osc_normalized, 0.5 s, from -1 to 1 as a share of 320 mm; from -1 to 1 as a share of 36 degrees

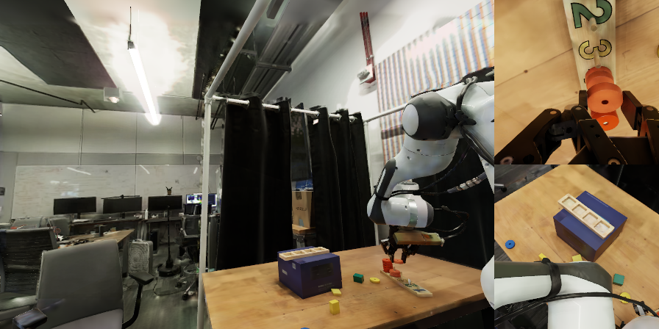R 482 -394 88, 32 -22 -92, 60 80 2, 35. Camera -67 520 395, 90 -41 14, -41 -91 -4

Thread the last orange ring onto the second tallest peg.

[0.008, -0.006, -0.019, -0.006, -0.004, 0.003, 1.00]
